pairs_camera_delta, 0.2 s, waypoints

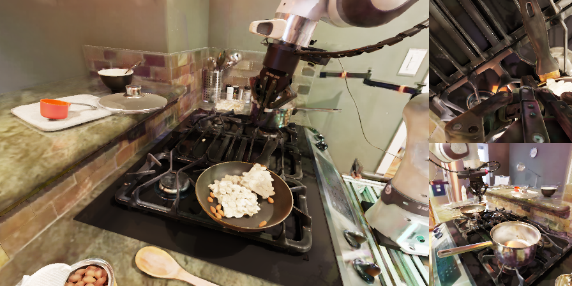R 120 -70 528, -22 85 47, 60 50 -63, 3. Camera 387, 6 -88 -48

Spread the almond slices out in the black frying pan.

position x=-22 y=+26 z=-26 rotation rx=-0.4 ry=+0.9 rz=-5.9 grip=+15
